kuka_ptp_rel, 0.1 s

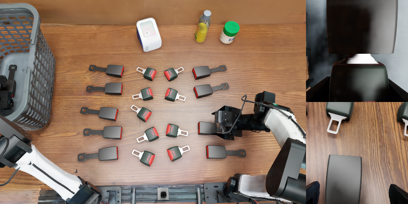R joints -20 90 45 -50 -45 -111, 246 -212 68, 19 68 -71, 98 -10 16, 72. L joints 47 134 114 -57 1 43, 358 613 57, 17 14 -97, 5 -99 -14, 51. Camera 35 46 888, 35 -3 -94, -4 -100 1

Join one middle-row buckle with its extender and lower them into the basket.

R: GRIP(72.5)
L: PTP_REL {A1 -0.20, A2 1.09, A3 0.41, A4 -0.29, A5 -0.54, A6 -0.13}
L: GRIP(29.8)
